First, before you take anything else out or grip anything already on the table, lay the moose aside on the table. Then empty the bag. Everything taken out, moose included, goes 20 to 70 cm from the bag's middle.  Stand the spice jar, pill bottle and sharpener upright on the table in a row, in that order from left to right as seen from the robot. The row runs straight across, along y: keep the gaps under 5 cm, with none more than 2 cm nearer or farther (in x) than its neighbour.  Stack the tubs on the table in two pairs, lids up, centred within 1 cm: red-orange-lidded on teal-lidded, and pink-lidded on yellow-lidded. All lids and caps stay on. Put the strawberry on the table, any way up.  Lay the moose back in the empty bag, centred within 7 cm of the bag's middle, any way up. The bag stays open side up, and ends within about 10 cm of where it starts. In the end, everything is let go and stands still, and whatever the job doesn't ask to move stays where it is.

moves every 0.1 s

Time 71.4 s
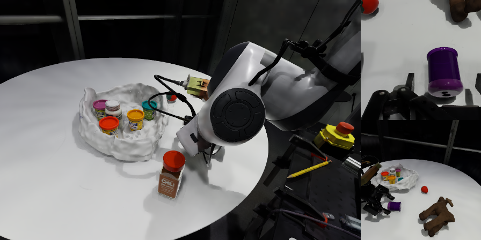C536 R535586362511564576599500485080e572437297

R498508502
R499508501500500500460
R499507500500500500460
R499505499499500500460
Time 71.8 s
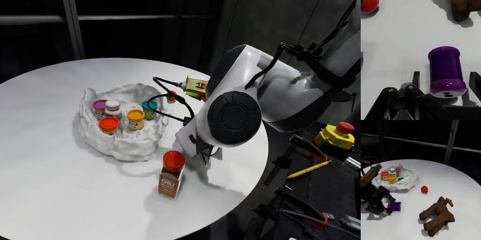C536 R534587362512564576599500485061e571438297

R499504499499500500460
R499503499499500500460
R500503500499500500460
R500503499499500500460
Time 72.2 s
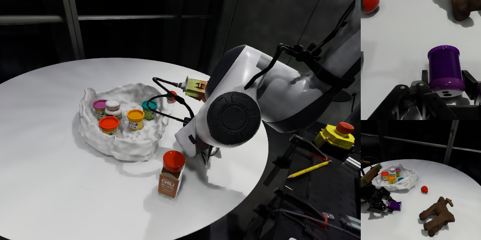C536 R534587362512564576599500485045e571438297

R500503499499500500460
R500503499499500500460
R500503499
R500503499
R500503499
R500503499
R505493496
R509483493
R508477493493500502490
R507471492487501503490
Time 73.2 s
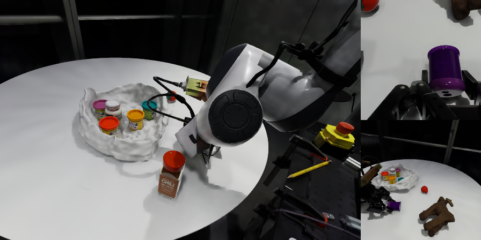C536 R534587361511566575599500485045e572437298

R506467492480501504490
R506464493476502505490
R508464490473503505490
R508466486472502505490
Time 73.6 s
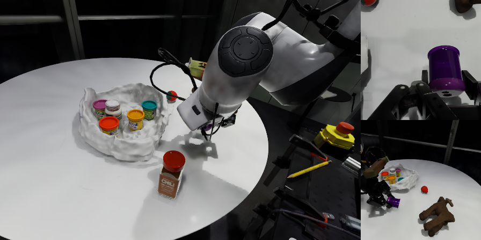C536 R533581360509581558599502483045e582429305

R508470481472502505490
R507474477473501506490
R506477472473501506490
R505480470473500506490
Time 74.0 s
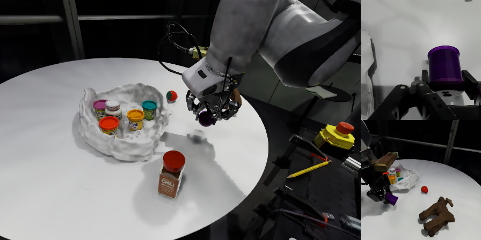C536 R532576356504594533598503479045e591423311

R504482468473500505490
R504483468473499506490
R504484468474499506490
R504484468474499506490
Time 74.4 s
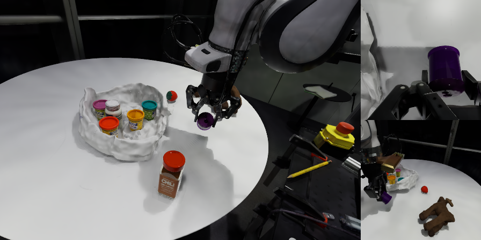C536 R529574349498600506597503475045e597421315

R506486469474499506490
R506487468473498505490
R503488470473498505490
R498489472472498505490
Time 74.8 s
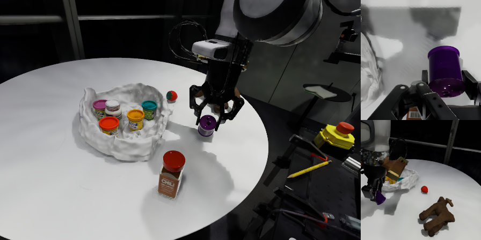C536 R530572342492598481596503473045e600420317

R494493474472498506490
R492497476471499507490
R492504478471499507490
R492508479470499507490
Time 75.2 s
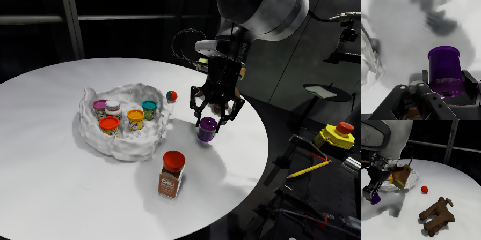C536 R529572338486589457596501471045e599422323

R492511482475499506490
R491511485480499505490
R491509486485498504490
R491505485489498504490
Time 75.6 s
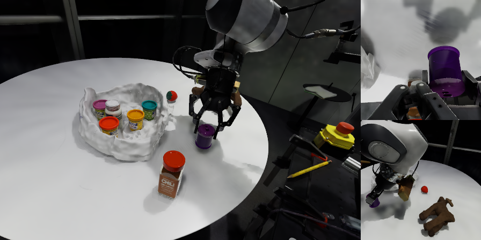C536 R529577337483581444595499470045e596428331

R494501485492498504490
R497499485494498503490
R501498485495498503490
R502497486495498503490
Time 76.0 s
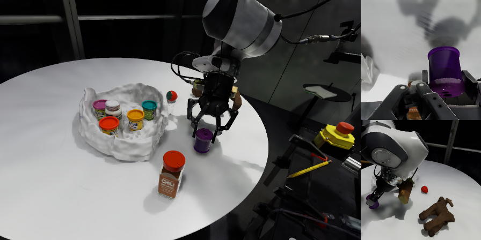C536 R528580336483579441595499470045e594430334

R501496487496498503490e504499504
R501495488496498502490e505499503
R501494489497498502490
R502495491498498502490
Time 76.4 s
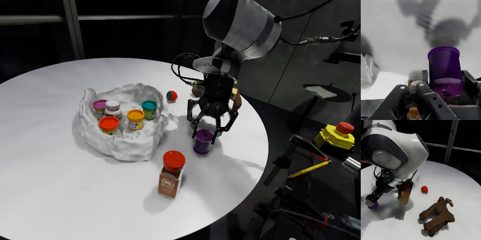C536 R528580335481578440595499470045e595431336

R502495491498497501490
R502495490498497501490
R503495491498498501490
R504496492
